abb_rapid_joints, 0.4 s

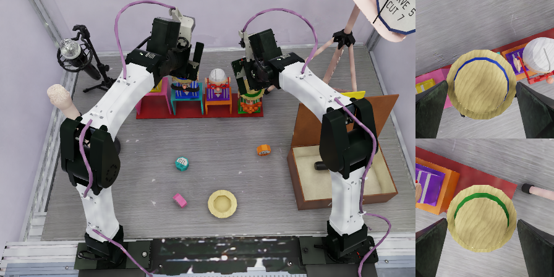R joints 23 118 100 -32 2 2, 484 -104 133, 60 22 -77, 34 -94 0, 80. L joints -23 110 103 -32 -2 -1, 491 102 218, 72 -26 -64, -35 -94 -1, 77. Camera -167 13 957, 49 3 -87, -2 -100 -4
T_ROB_R: MoveAbsJ [23.1,118.1,100.3,-32.4,2.0,2.3], vmax, fine, tool0;
T_ROB_R: g_MoveTo 80.0;
T_ROB_L: MoveAbsJ [-23.2,109.8,103.0,-31.6,-2.4,-1.2], vmax, fine, tool0;
T_ROB_L: g_MoveTo 77.0;

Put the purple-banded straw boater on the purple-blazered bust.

T_ROB_R: MoveAbsJ [20.8,109.4,99.2,-34.7,-5.6,10.3], vmax, fine, tool0;
T_ROB_R: g_MoveTo 80.8;
T_ROB_L: MoveAbsJ [-26.8,97.6,96.0,-34.8,0.7,3.8], vmax, fine, tool0;
T_ROB_L: g_MoveTo 78.2;
